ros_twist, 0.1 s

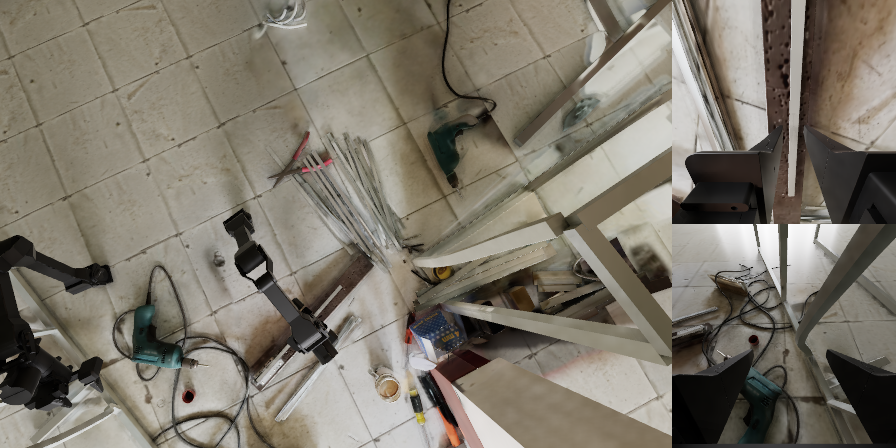R 351 -233 277, 74 7 -67, 9 -100 -1, 86. L 391 382 57, -4 -1 -100, -88 -47 4, 24. Camera 298 503 1347, -14 5 -99, 34 94 0

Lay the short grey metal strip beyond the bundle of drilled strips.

right_twist: {linear: {x: 0.000, y: 0.000, z: 0.000}, angular: {x: 0.00, y: 0.00, z: 0.00}}
right_gripper: {position: 0.086}
left_twist: {linear: {x: -0.005, y: -0.003, z: -0.053}, angular: {x: 0.00, y: 0.00, z: 0.00}}
left_gripper: {position: 0.024}
